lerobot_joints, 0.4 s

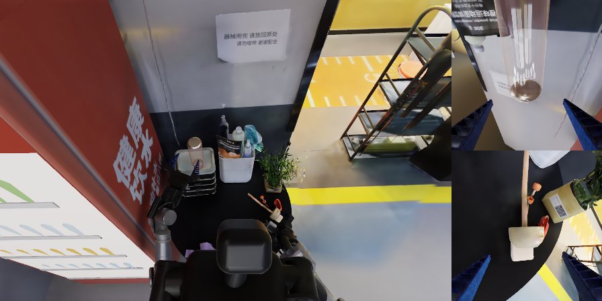R joints 19 -39 17 -124 2 37 -109, 346 -273 87, 77 11 -62, 58 -52 63, 103. L joints -14 15 15 -121 62 32 -54, 526 203 465, 92 -36 18, 36 93 1, 103. Camera -89 24 1432, 56 0 -83, -1 -100 0
{"right_j1.pos": 18.9, "right_j2.pos": -38.6, "right_j3.pos": 17.3, "right_j4.pos": -124.1, "right_j5.pos": 2.4, "right_j6.pos": 37.2, "right_j7.pos": -109.0, "right_grip.pos": 100, "left_j1.pos": -14.2, "left_j2.pos": 14.8, "left_j3.pos": 14.8, "left_j4.pos": -121.4, "left_j5.pos": 61.8, "left_j6.pos": 31.6, "left_j7.pos": -54.0, "left_grip.pos": 100}

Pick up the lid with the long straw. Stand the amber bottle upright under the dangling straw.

{"right_j1.pos": 9.9, "right_j2.pos": -35.3, "right_j3.pos": 19.6, "right_j4.pos": -112.7, "right_j5.pos": 2.1, "right_j6.pos": 35.0, "right_j7.pos": -109.6, "right_grip.pos": 87, "left_j1.pos": -20.4, "left_j2.pos": 16.4, "left_j3.pos": 10.1, "left_j4.pos": -112.1, "left_j5.pos": 60.5, "left_j6.pos": 26.4, "left_j7.pos": -53.9, "left_grip.pos": 89}
